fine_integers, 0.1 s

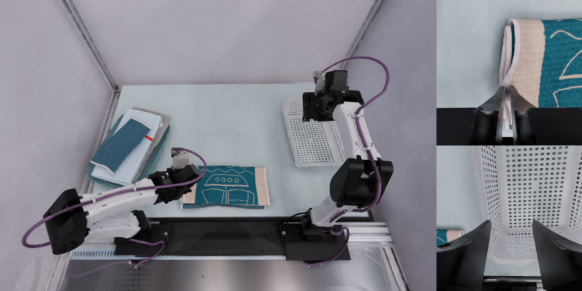R 384 -336 209, 56 0 -83, 1 -100 1, 56. L 182 165 71, 65 3 -76, 0 -100 -4, 8. Camera -172 10 943, 51 1 -86, 0 -100 -2
38434,-33579,20894,30014,156,9167,5618,18183,16478,7114,-29090,274,-10769,838

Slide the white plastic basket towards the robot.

38434,-33579,20894,30014,156,9167,5617,19500,18623,6376,-28225,675,-11539,0
